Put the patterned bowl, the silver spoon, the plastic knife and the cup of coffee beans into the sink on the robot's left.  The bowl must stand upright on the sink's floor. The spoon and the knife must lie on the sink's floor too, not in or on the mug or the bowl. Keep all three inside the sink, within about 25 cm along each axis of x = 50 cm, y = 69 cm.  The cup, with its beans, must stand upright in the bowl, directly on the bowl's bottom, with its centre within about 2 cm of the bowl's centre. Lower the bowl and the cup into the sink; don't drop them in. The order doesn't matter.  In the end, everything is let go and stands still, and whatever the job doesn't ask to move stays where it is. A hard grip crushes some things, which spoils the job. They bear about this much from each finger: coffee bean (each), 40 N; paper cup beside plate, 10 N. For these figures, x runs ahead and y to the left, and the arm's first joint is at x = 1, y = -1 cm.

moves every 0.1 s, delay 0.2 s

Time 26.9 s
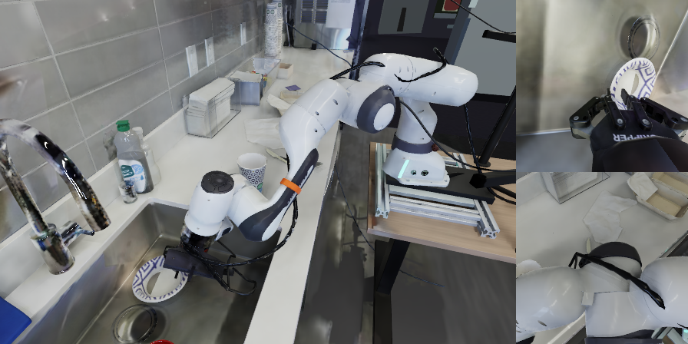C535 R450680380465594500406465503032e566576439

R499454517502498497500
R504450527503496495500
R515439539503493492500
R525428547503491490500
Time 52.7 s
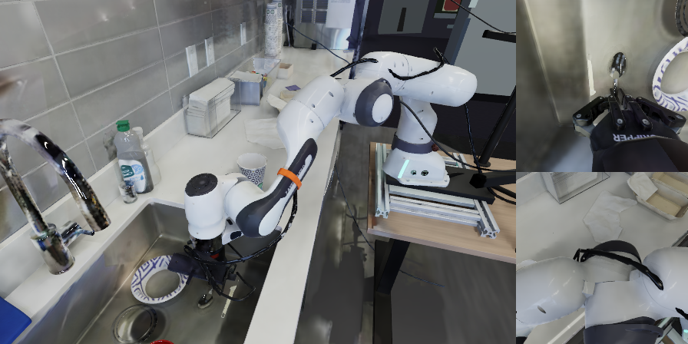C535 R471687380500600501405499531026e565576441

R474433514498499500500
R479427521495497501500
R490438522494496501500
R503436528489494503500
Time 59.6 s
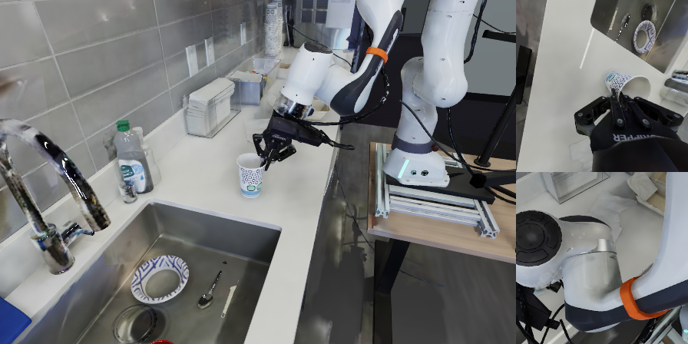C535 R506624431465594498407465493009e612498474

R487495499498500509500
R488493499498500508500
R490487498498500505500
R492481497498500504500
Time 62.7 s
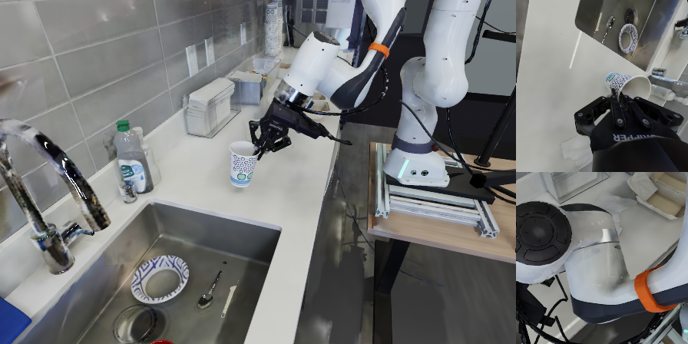C535 R501615431455589497411454493009e616497474

R434501450500489497500
R425503443500488496500
R420504439500487496500
R417505437499487496500
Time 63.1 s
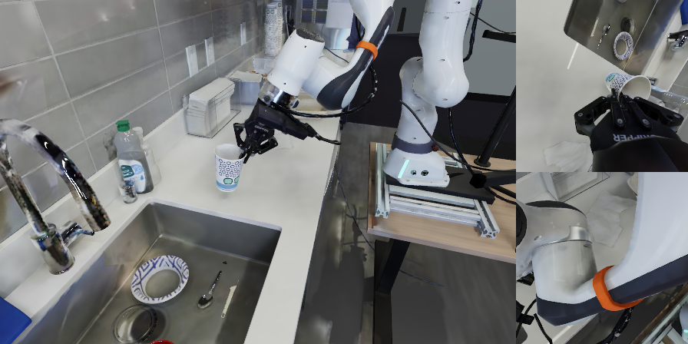C535 R487613421456590493412456483009e604501472

R416507437499487496500
R415508438499487496500
R419521441499488496500
R423534443499489496500
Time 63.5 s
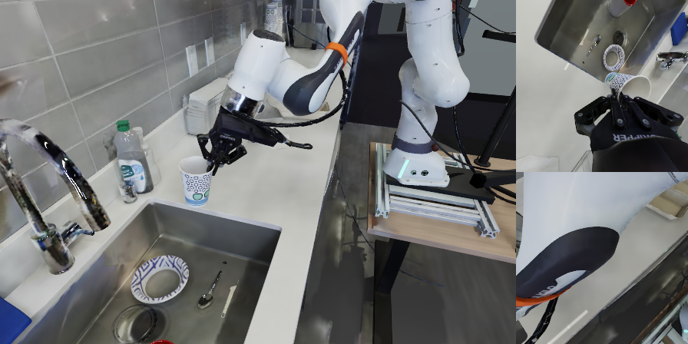C535 R467613404461591489414459471009e586513468

R437555453499492497500
R449570462499495497500
R463578473499498498500
R471579483
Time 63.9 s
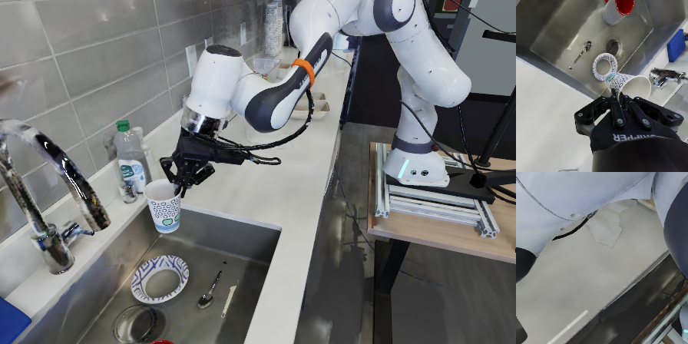C535 R451624390466593485416463462009e571531461

R477568488500500500500
R478557491
R479540493
R480528494499501503500
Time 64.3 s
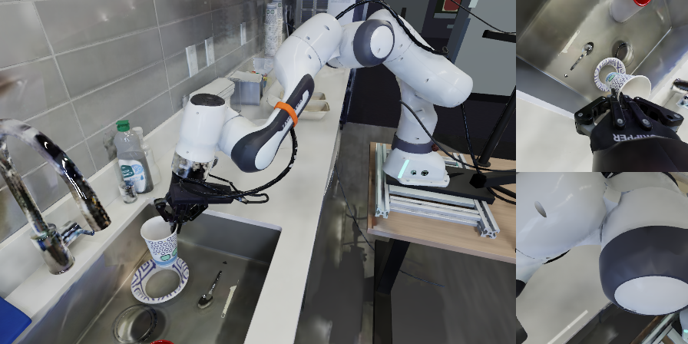C535 R449648386470594486414467460009e564548456

R482514496499501503500
R484505498499501503500
R486500500499501503500
R488499501
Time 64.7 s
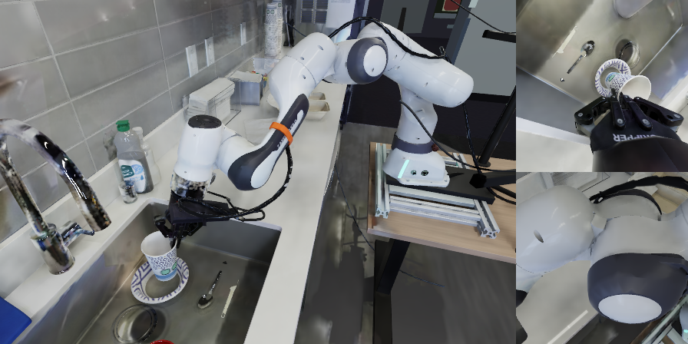C535 R447655385470594486414467460009e562556454

R489499502
R490500502
R491501501
R494501501
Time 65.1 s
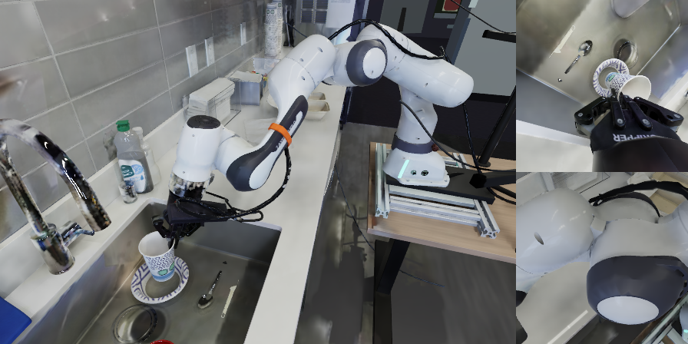C535 R445655385469594485415466461009e561557454

R496501500
R498500500
hold
hold
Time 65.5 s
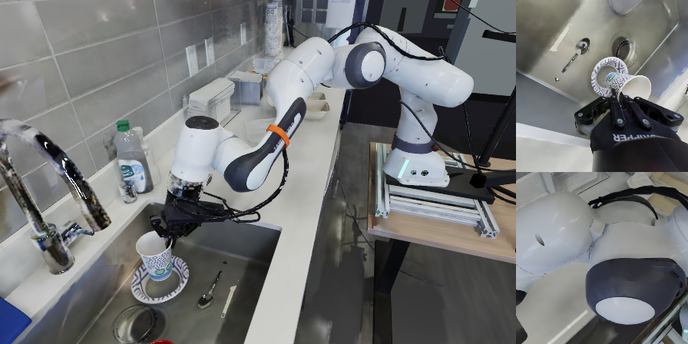C535 R444655385468594485415465461009e561559453

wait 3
R499510500501500499500
R497521499501500498500
R497529499
R497534499502500497500
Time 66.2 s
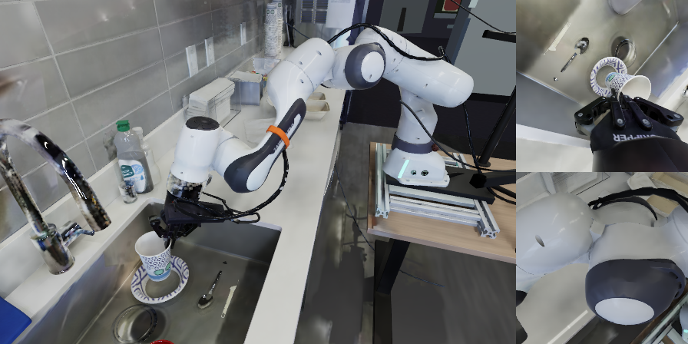C535 R443656385467593485415464461009e561561453

R498531500501500497500
R498525499
R498515500
R498507500
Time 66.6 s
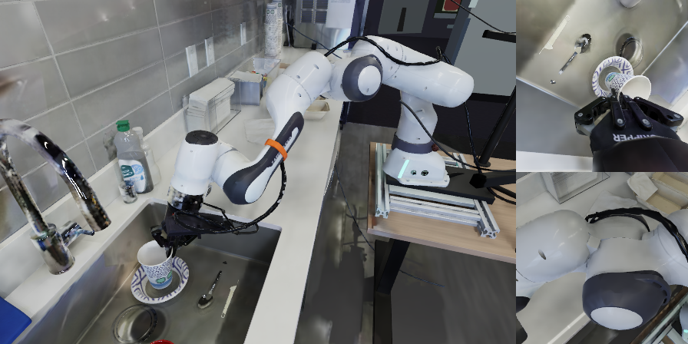C535 R443666385468594486415465461009e560567452

hold
hold
R502500501
R503501501
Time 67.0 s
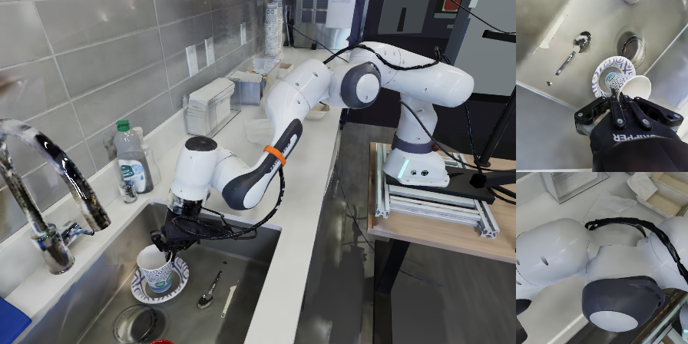C535 R442667384468594486415465461009e560571451

R503501500
R502501500
hold
hold
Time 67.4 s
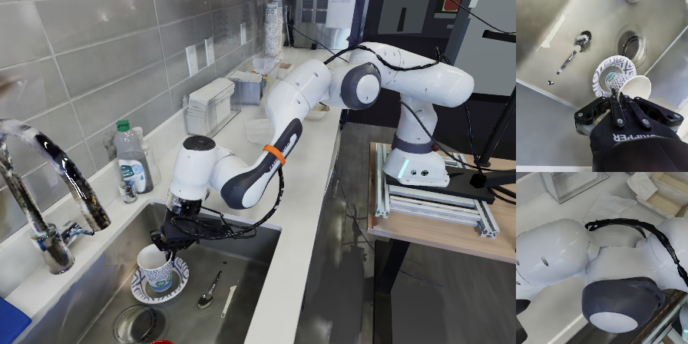C535 R442667385469594487414467461009e560571451

hold
hold
hold
hold
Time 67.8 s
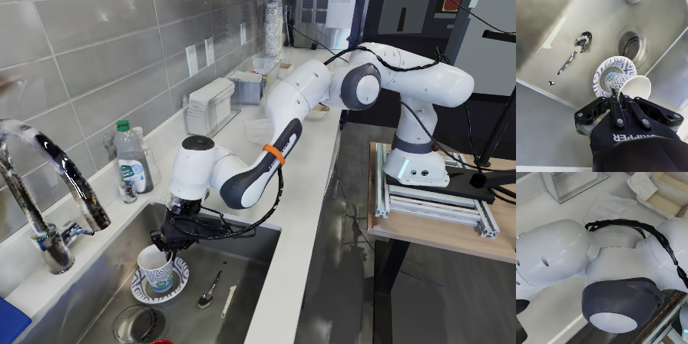C535 R443668385470594486414467461009e561572451

R500499499500500500523
R500499499500500500523
R501499500500500500521
R501500500500500500512
R506486502
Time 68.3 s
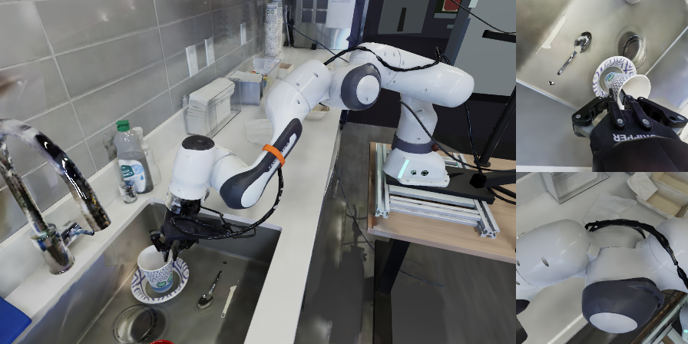C535 R442667385470594486414467461030e561571451

R510472504
R518453510
R525439516
R532434526
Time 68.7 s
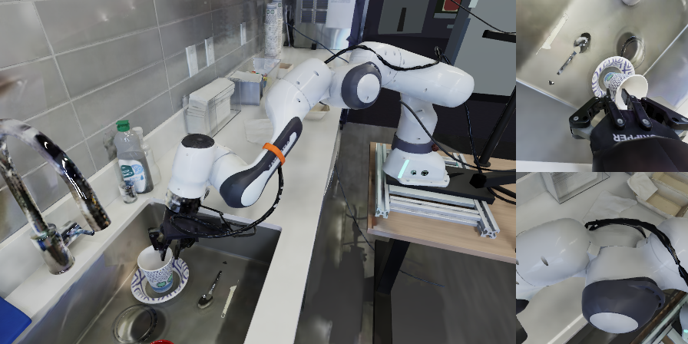C535 R442663384469594486415466460032e561567451

R538435534
R540447535
R540458532
R535475524
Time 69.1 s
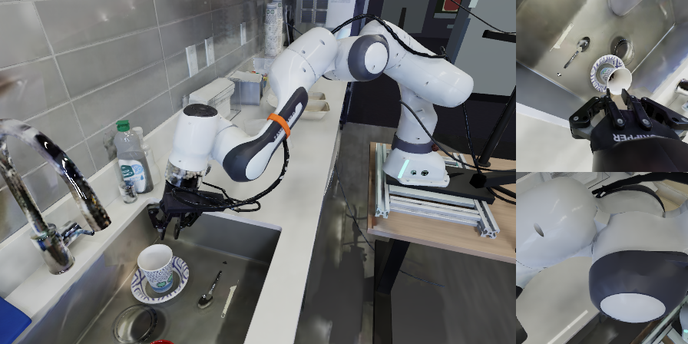C535 R445644389469594486415466460032e563550456

R528488515
R522496509
R517499505
R513499505
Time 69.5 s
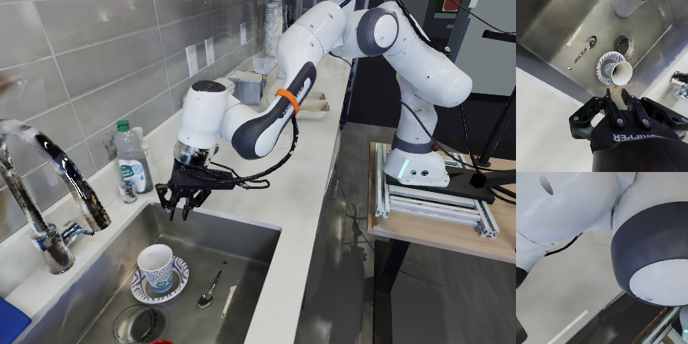C535 R451638394470595487415468459032e566539460

R511498505
R512499505
R513503504
R513507502
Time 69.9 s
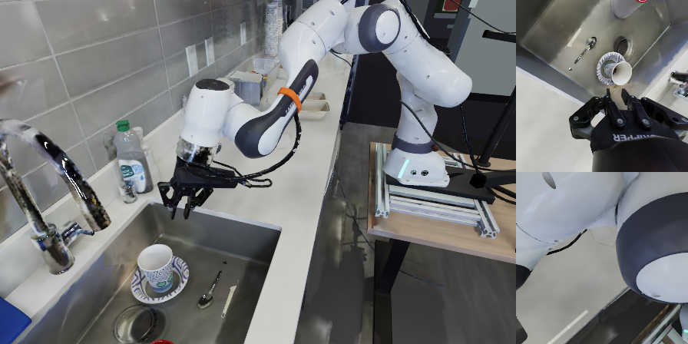C535 R451636394468594486415465461032e567537460

R509509501
R505508500
R500505500
R497501500
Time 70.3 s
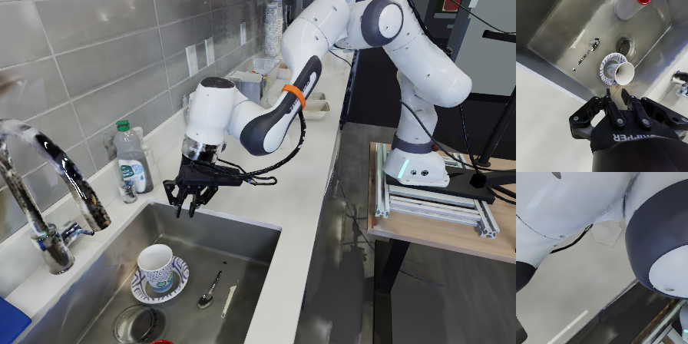C535 R455638395470594486414467461032e568535461

R496499500
R496499500
R496499499
R496499499
R496499499
R496500499
R497500499
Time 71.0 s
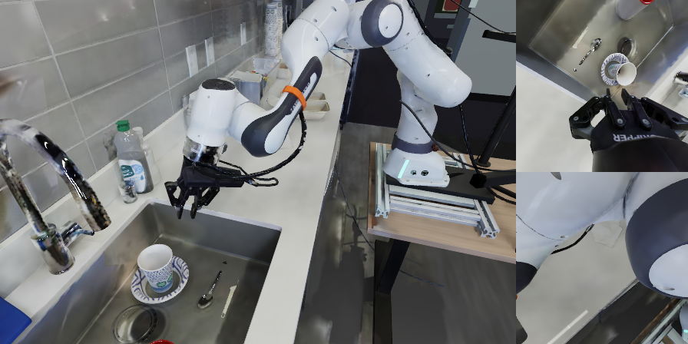C535 R455638395470594486414467461032e568534461

R498502499
R499502499
R499503499
R499503499
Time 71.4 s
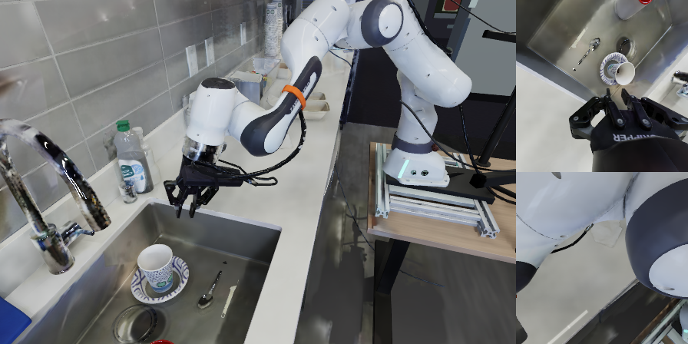C535 R454638395470594486414467461032e568535461

R499503499
R500502499
hold
hold
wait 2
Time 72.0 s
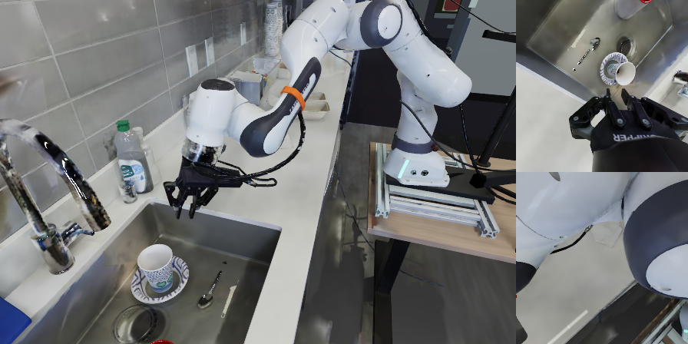C535 R454638395470594486414467461032e568535461

hold
hold
hold
hold
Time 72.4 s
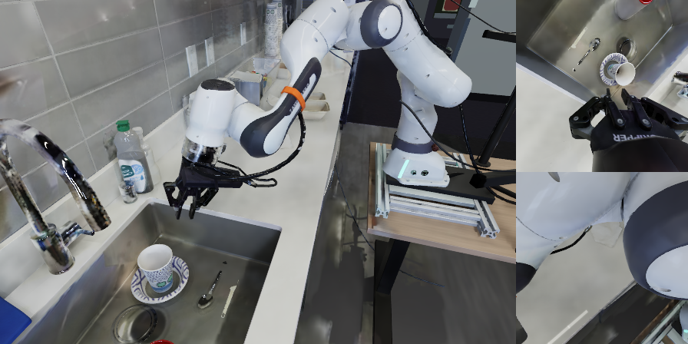C535 R454638395470594486414467461032e568535461

done
